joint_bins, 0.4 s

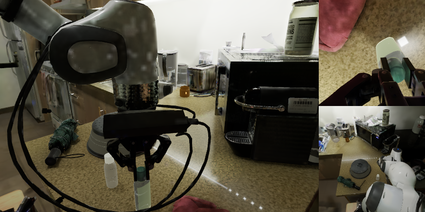R joints -9 -26 -20 -157 -11 132 -76, 329 -172 105, 0 0 -100, -84 54 0, 22. Camera 101 -495 409, 62 70 -34, 74 -67 -2

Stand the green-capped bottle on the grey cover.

128 108 134 146 129 90 130 0
